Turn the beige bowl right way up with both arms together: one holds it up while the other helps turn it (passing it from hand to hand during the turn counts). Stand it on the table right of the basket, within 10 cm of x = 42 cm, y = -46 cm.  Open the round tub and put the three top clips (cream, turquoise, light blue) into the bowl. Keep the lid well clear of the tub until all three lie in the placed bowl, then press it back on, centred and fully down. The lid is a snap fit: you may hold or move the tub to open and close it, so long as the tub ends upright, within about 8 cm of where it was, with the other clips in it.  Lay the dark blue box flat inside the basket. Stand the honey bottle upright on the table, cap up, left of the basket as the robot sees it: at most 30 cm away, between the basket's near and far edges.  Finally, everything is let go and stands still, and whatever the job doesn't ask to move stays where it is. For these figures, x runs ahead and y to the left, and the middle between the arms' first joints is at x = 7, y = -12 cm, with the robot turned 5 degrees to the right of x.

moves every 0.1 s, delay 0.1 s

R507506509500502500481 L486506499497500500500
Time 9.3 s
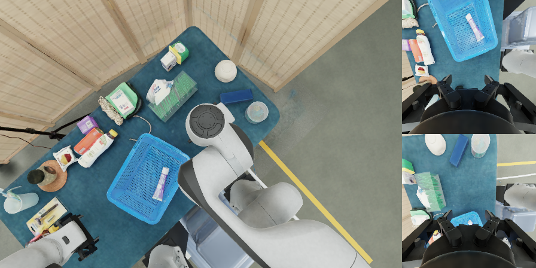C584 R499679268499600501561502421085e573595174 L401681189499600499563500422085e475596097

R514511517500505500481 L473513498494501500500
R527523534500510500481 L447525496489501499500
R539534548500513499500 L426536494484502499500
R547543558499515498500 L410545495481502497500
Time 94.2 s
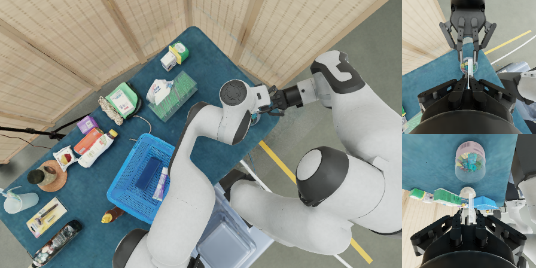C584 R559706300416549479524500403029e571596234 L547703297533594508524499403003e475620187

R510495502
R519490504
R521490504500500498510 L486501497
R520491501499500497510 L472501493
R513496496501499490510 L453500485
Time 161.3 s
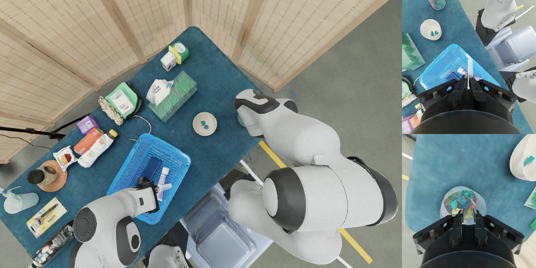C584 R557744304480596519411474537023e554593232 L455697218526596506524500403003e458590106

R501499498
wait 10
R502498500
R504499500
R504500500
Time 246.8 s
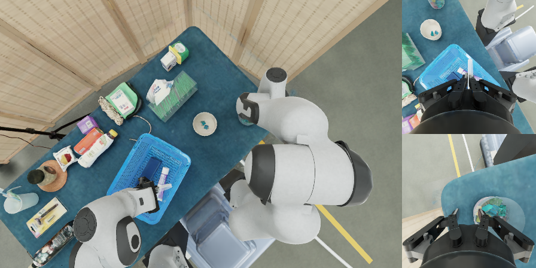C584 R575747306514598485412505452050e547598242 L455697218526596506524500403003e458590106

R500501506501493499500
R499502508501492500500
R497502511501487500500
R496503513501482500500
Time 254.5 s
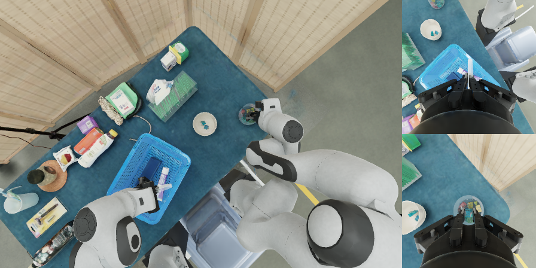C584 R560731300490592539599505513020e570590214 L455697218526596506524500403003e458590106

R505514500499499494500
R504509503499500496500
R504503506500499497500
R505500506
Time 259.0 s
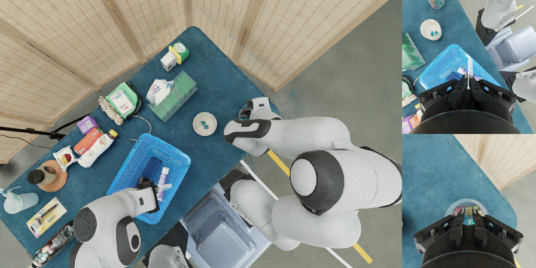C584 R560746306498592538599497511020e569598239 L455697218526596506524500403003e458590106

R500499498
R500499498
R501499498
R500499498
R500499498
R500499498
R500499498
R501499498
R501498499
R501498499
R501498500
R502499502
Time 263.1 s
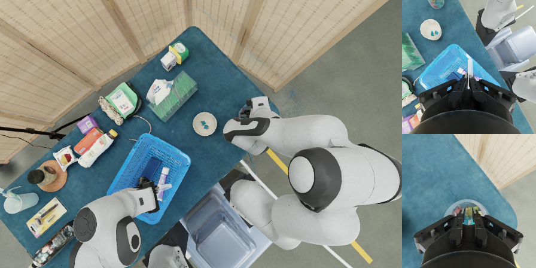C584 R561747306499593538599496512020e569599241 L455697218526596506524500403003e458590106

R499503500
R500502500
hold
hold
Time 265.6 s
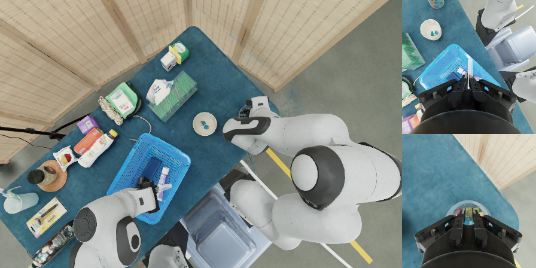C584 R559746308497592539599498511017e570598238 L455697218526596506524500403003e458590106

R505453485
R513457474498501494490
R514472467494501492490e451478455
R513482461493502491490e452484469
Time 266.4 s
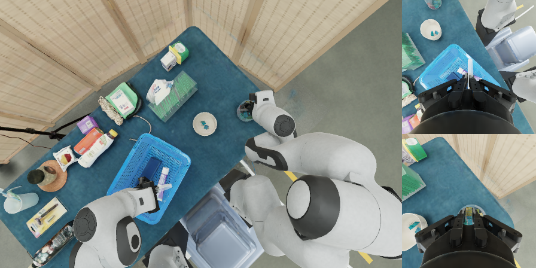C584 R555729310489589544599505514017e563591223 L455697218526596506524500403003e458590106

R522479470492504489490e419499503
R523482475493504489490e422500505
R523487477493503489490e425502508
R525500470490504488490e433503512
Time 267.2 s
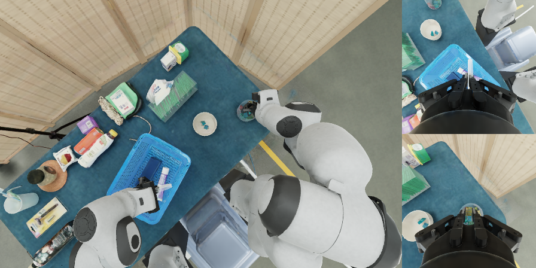C584 R556720308492590543599503514017e550590222 L455697218526596506524500403003e458590106

R516517477493503492490
R516516478493503492490e474503506
R516516478493503492490
R516515481494503492490
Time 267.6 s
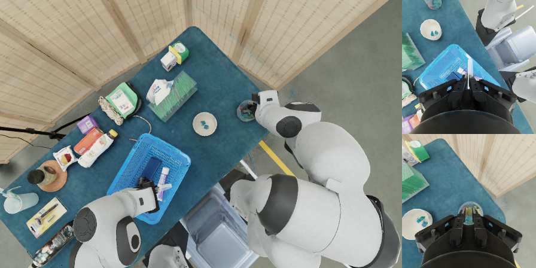C584 R557722306493591541599502514017e549590223 L455697218526596506524500403003e458590106

R514511486496503493490
R510508490497503494490
R507506494498502496490e486502502
R503503497
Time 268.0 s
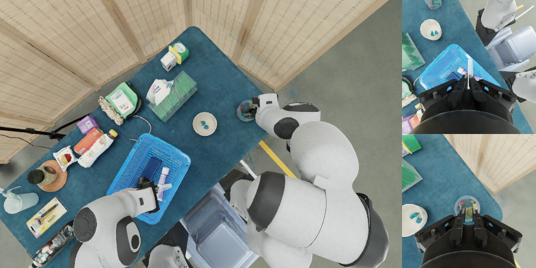C584 R560724302499592538599497511017e544591224 L455697218526596506524500403003e458590106

hold
hold
R497499502
R497499502
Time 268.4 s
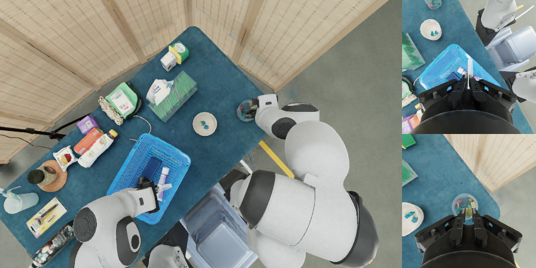C584 R561725302500593537599495511017e542591225 L455697218526596506524500403003e458590106

R497499502
R497499502
R497499502
R497499502
R497499502
R497499502
R497499503e508499498
R494500506502503502490e509499499
R491501512503506503490e510499499
R488503517504509503490e510499500
R485506520503513504490e510499502
R482508521503515504490e511500502
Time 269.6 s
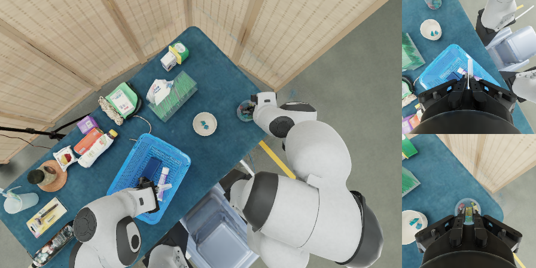C584 R557724306500591541600499503017e544591225 L455697218526596506524500403003e458590106

R480507523503519506490e513500502
R480505525503522507490e514499500
R479505522502525508490e516499499
R479502522502527508490e518498496
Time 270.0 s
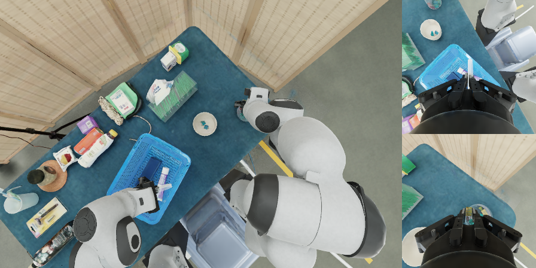C584 R549726312502590543599505485017e545591226 L455697218526596506524500403003e458590106

R479501520501529507490e521496492
R478501518499533507490e526495487
R475503514496538507490e530493482
R470506507492543508490e535492478
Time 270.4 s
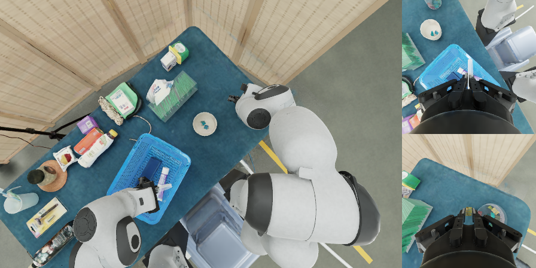C584 R541724316500589545593517466017e542592228 L455697218526596506524500403003e458590106

R466508498488547509490e541490473
R462509488484550509490e549488468
R460509477480551508490e559485461
R459509468478549505490e572482453
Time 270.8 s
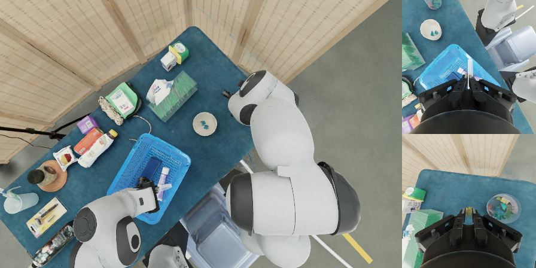C584 R531723315498592538575527439017e531595229 L455697218526596506524500403003e458590106

R463507463478542501490e591476445
R469504464480533497490e618467439
R479502462480527497490e646458440
R485498459478525498490e667450444
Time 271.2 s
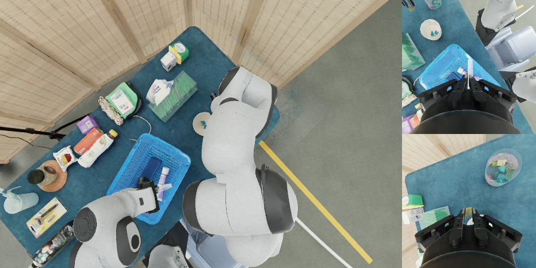C584 R515724305497596527548525416017e514600225 L455697218526596506524500403003e458590106

R488494458475523498490e678447448
R488491460473522496490e680448451
R484489463472520495490e680450454
R483487467471517493490e678453457
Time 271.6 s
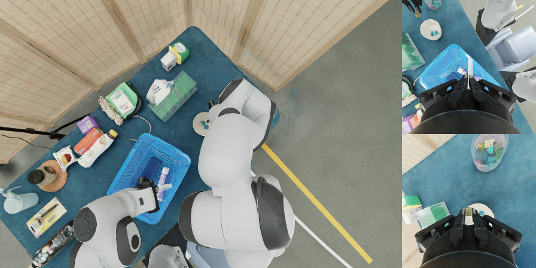C584 R512725296491597524535526410017e514599220 L455697218526596506524500403003e458590106

R486487475471515491490e674456460
R489488481472514489490e670458463
R490488485473513487490e667460464
R492488489473511486490e664462465
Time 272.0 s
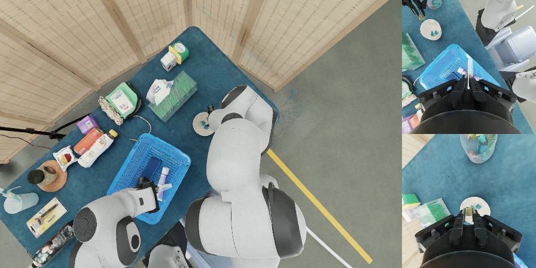C584 R509724291485596522530525408017e517597218 L455697218526596506524500403003e458590106

R495488495474510484490e660464467
R497487499475509483490e658466467
R497487500475509482490e656466467
R497487501475508482490e656466467
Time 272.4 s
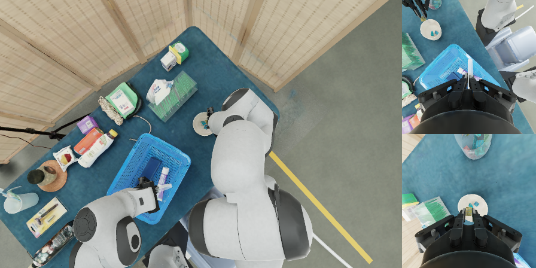C584 R509725289484596521528525407017e518596218 L455697218526596506524500403003e458590106

R496487501475508482490e656467468
R496487501475507482490e656467468
R496487501475507482490e656467468
R496487501475507482490e656467468
R496487501475507482490e656467468
R496487501475508482490e656467468
R496487501475508482490e656467468
R496487501475508482490e656467468
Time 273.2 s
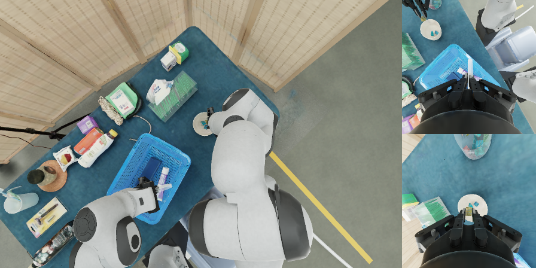C584 R509725289484596521529525408017e518596218 L455697218526596506524500403003e458590106

R496488501475508482490e656467468
R496488501475508482490e655467468
R496487501475508482490e655467468
R496487501475508482490e655467468
R496487501475508482490e655467468
R496487501475508482490e655467468
R496487501475508482490e655467468
R496487501475508482490e655467468
R496487501475508482490e655467468
R496487501475508482490e655467468
R496487501475508482490e655467468
R500510500501497501490
R500520500502494502490
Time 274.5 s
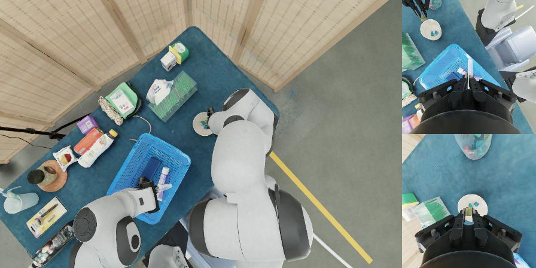C584 R509725289484596521530525408017e519596219 L455697218526596506524500403003e458590106

R500529501503492503490
R499531500504491504490
R496522500504493506490
R495513500503494506490
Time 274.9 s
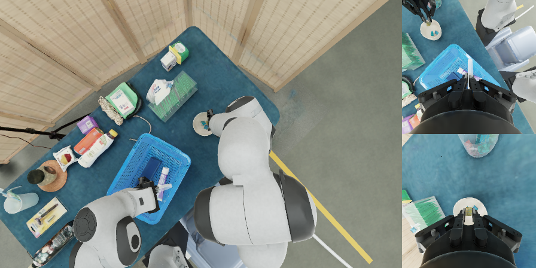C584 R510736289482596522538527411017e523597226 L455697218526596506524500403003e458590106

R494506500503496506490
R494505500503497504490e531493507
R494506498502497502490e523495505
R494504497501498501490
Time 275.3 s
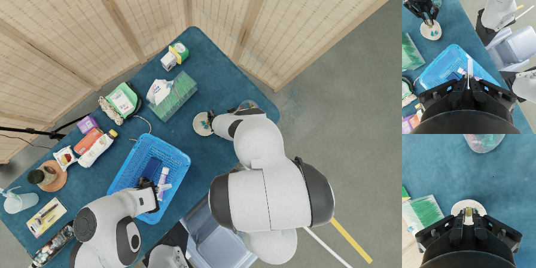C584 R510739290477595523540531413017e529596231 L455697218526596506524500403003e458590106

R494502498
R494501500
R494503500
R495503498e509498502
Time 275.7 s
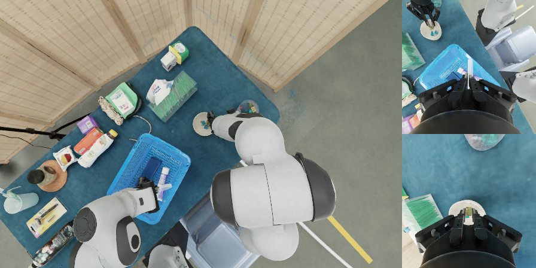C584 R510741290476594524540532414017e530597233 L455697218526596506524500403003e458590106

R495503498e510498502
R496502498
R497500499
R497498500
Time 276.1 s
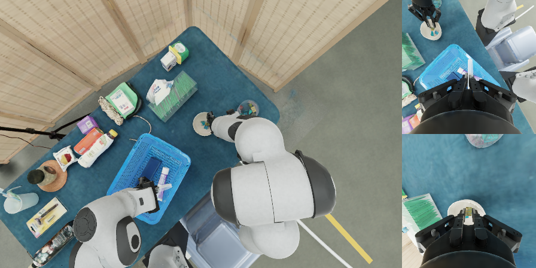C584 R510742289476594523540531414017e530597234 L455697218526596506524500403003e458590106

R496498500
R496497500
R497496501
R498496502
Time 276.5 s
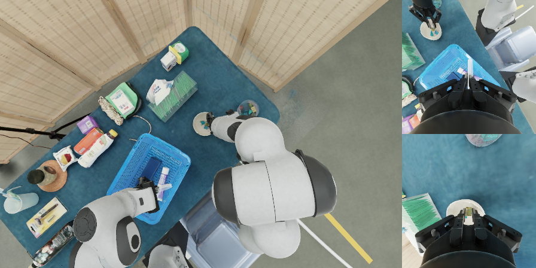C584 R509743289476594523541531414016e531597234 L455697218526596506524500403003e458590106

R499496502
R500498501
hold
hold
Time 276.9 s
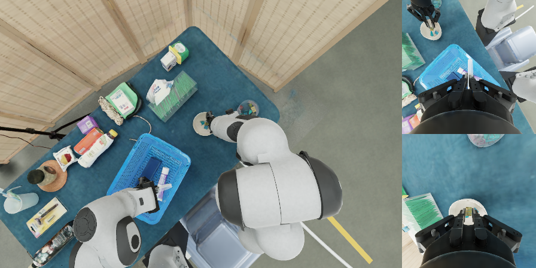C584 R509741290476594524540532414016e532596233 L455697218526596506524500403003e458590106

R501501498
R500501498
R500501498
R500501498
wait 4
R500500500500499500515
R500500500500499500515
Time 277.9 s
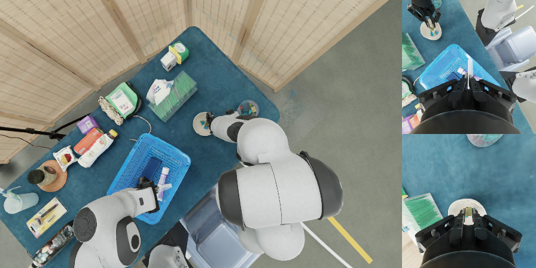C584 R509742289476594524540532414016e532596233 L455697218526596506524500403003e458590106

R500500500500499500515
R500500500500499500509
hold
hold
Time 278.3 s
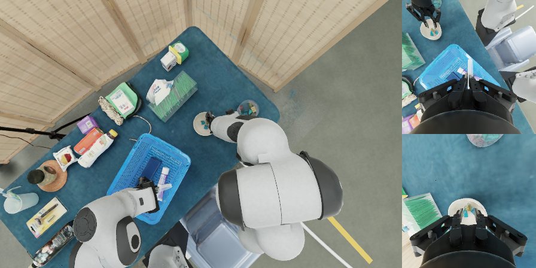C584 R509742289476594524540532414031e532596233 L455697218526596506524500403003e458590106

hold
hold
hold
hold
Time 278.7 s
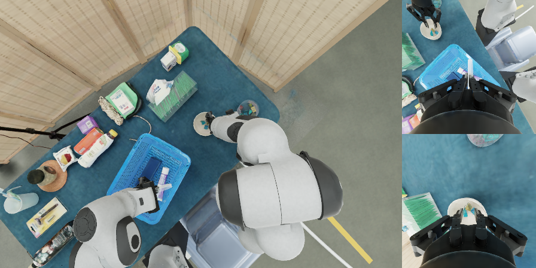C584 R509742289476594523541531414031e532596233 L455697218526596506524500403003e458590106

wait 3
R500492501
R500485501
R501477503
R501471506502503500500
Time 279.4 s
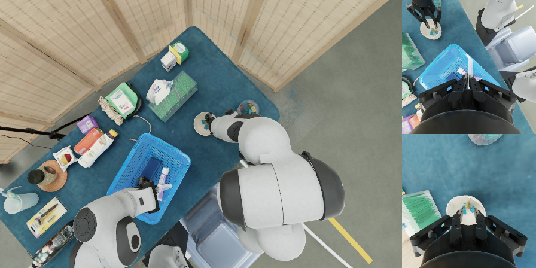C584 R509740287476595520544529415031e534595232 L455697218526596506524500403003e458590106

R500469509503504501500
R498469509504504501500
R501476521508505498500
R505482534512507495500
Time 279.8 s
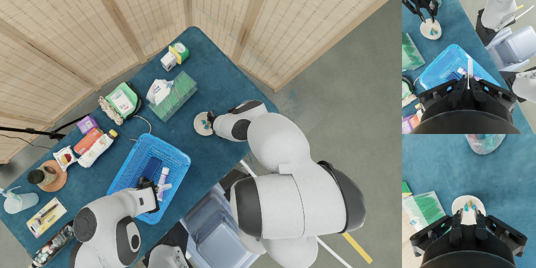C584 R511732289477595523542531415031e540592228 L455697218526596506524500403003e458590106

R509485543516508494500
R512486545517509493500
R516484544516509493500
R517482542516510494500
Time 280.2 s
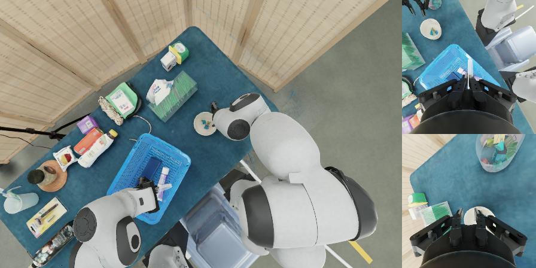C584 R516729303488591539540541418031e544591225 L455697218526596506524500403003e458590106

R518480540515510494500
R519480539515510494500
R521479536514510494500
R523479535514510493500
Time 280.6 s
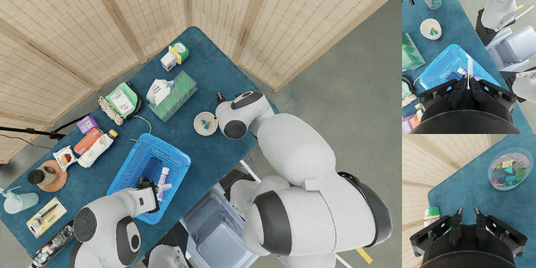C584 R524724316500584554536550422031e549590223 L455697218526596506524500403003e458590106

R525478533514510493500
R526477531513510492500
R528477528513510492500
R529477526513511492500
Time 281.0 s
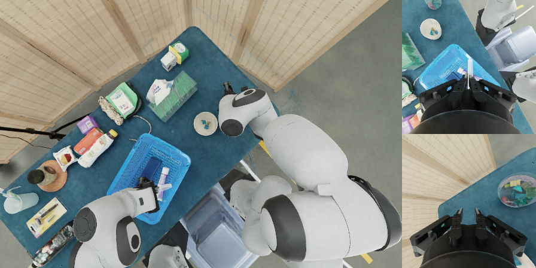C584 R534717327515574565534558426031e552590221 L455697218526596506524500403003e458590106

R530477523512511491500
R531478520511510491500
R520484512508507494500
R508491504504504497500
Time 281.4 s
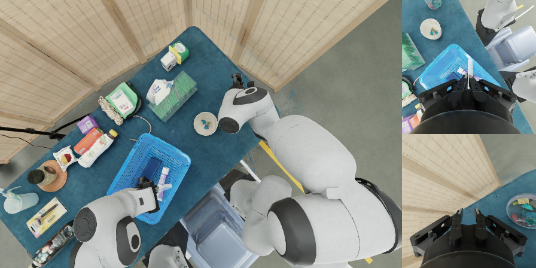C584 R545711335529564571533563430031e555589221 L455697218526596506524500403003e458590106

R500496499
R497498497
R497498497
R497498497
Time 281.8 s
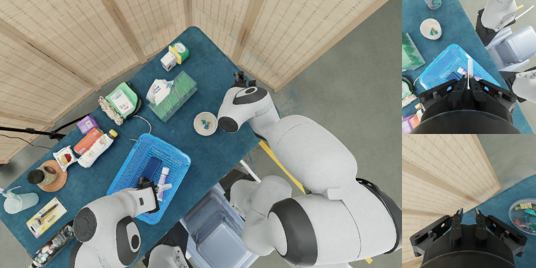C584 R546711336531562572533564430031e555589220 L455697218526596506524500403003e458590106

R497499496
R498500496
R500501495
R501502495
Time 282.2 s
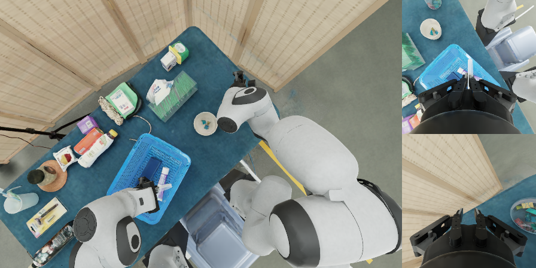C584 R545710336530562572533564431031e556589220 L455697218526596506524500403003e458590106

R501502496
R500502498
hold
hold
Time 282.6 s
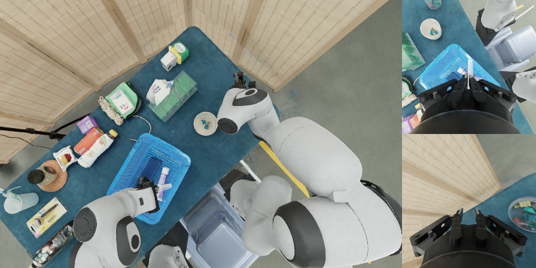C584 R545710334530563572532564430031e557589219 L455697218526596506524500403003e458590106

hold
hold
R503499496494500502500
R505498491489499504500
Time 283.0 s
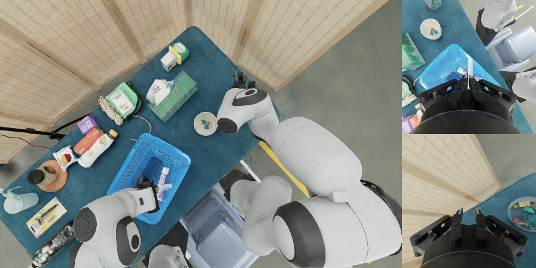C584 R545710334531564571532563429031e558589219 L455697218526596506524500403003e458590106

R507496484481499508500
R506494485484498509500
R506492482482497511500
R503494483486497511500
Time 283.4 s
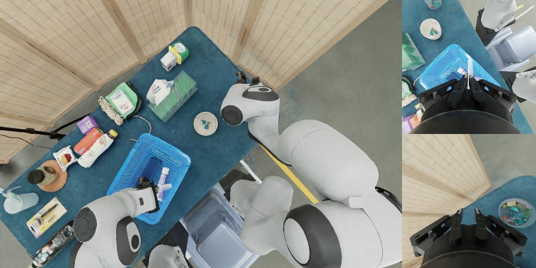C584 R549710331529577557528550418031e564590216 L455697218526596506524500403003e458590106

R503494478481497513500
R505494474476497514500
R509494470471498515500
R510492468469498516500
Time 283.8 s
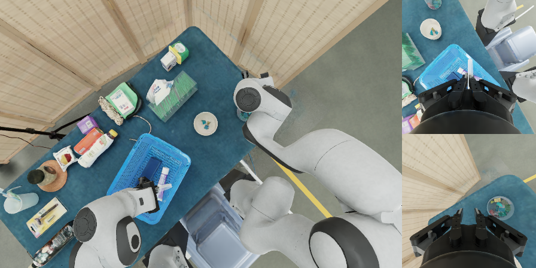C584 R551709325521589540525534409031e574591211 L455697218526596506524500403003e458590106

R507491472469498517500
R505491478469498517500
R505492487477498522500 L508501510
R506493494484500527500 L517501520
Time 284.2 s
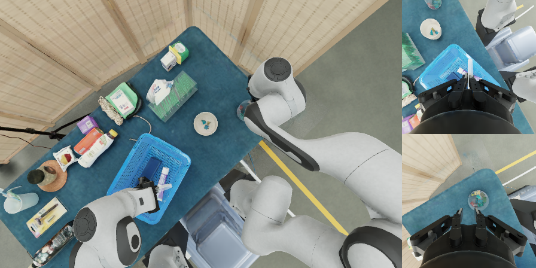C584 R553707312500600502525502403031e592598207 L455697218526596507524500403003e458590107

R508495497489501531500 L535503538
R509496497491503535500 L552504555
R508497498492503537500 L564505568499499497497
R506497500492504538500 L570507575498499495497
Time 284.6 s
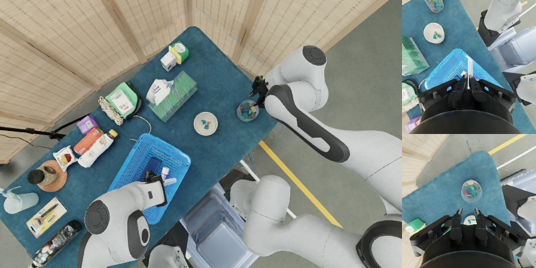C584 R555707308469594489527498404031e605608205 L464697228523597509522503403003e458589115

R505497503492504537500 L570508578498498494497
R505497505491504537500 L569509578497498494497
R506498506491504536500 L568509578498497494497
R508499507491504535500 L568508577498498495497
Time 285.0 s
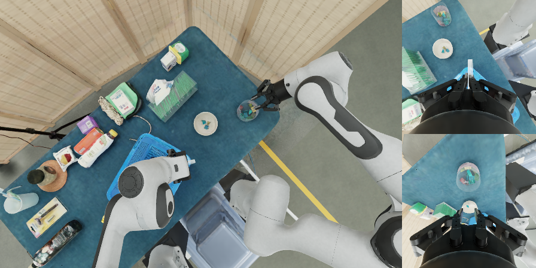C584 R556706304439577482527500404031e618621203 L481699245526596508522503402003e457588133

R509501509492504528500 L567507577498498496497
R510502511493504522500e521544510 L566506576498498497497
R509503513494504512500 L565506577499498497497
R509504514496504505500 L565506577
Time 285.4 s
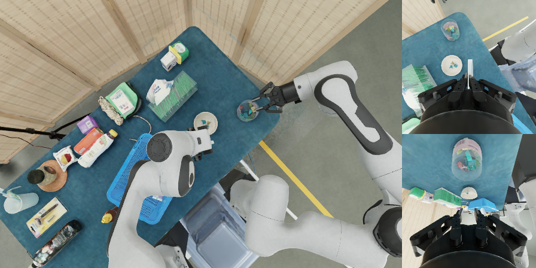C584 R556704302418552478527503404031e626636202 L501700265530595508523501403003e458593154

R510505514496504499500 L566507577
R511506513497504496500 L566507577499499498497
R512507512497504495500 L563506569
R513508512497504495500 L558506562
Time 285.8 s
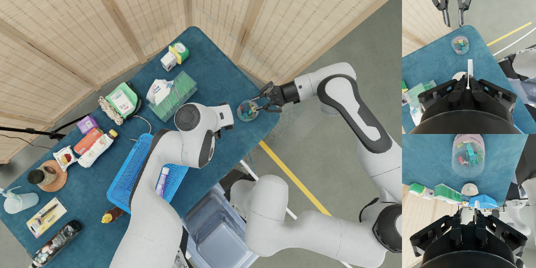C584 R555704303415547478527504404031e628640203 L522702287533594509522502403003e462605175

R512508510496503495500 L550504549
R509508507496503496500 L544502539
R505507503497501496500 L539500529
R503505500498500496500 L535498522
